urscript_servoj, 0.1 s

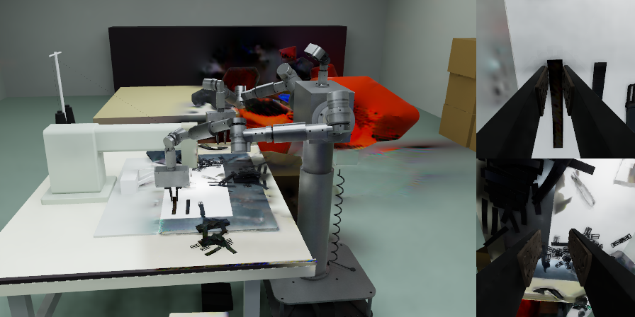R joints 141 -57 -108 -104 77 119 -39, 381 -314 171, -1 0 -100, 99 15 -1, 30. L joints 0 93 5 -32 -124 61 53, 618 36 23, -1 -25 -97, -100 2 1, 16. Camera 504 1777 839, -9 -93 -34, -99 10 0
servoj([2.4646, -0.9923, -1.8815, -1.8155, 1.3366, 2.0736, -0.6863]) # right
rq_move(157) # right
servoj([0.0059, 1.6223, 0.0908, -0.5563, -2.1635, 1.0580, 0.9234]) # left
rq_move(204) # left

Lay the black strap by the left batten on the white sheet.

rq_move(158) # right
servoj([0.0092, 1.6277, 0.0889, -0.5513, -2.1651, 1.0556, 0.9238]) # left
rq_move(210) # left
